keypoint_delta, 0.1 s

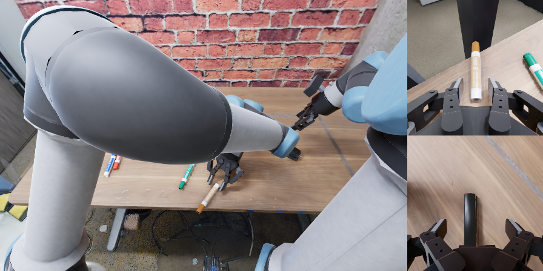R 333 484 513, -35 90 26, 60 0 80, 85. L 41 604 333, -41 71 -58, -82 0 58, 38. Camera 639, -1 73 68, 100 1 0

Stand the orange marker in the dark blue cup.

R500500500498500496503500504 L498508500500500499500500500
